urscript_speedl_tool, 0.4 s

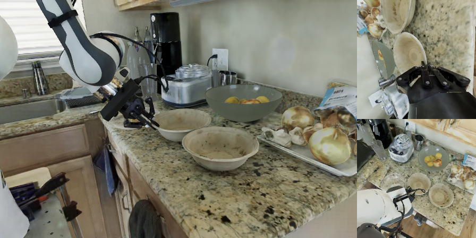R -95 310 759, 65 74 17, -72 67 -18, 10. Camera 360, -2 36 93, 100 5 0

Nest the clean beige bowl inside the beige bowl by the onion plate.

speedl(in_tool([-0.001, 0.000, 0.000, -0.01, 0.00, 0.00]), a=5)
rq_move(226)
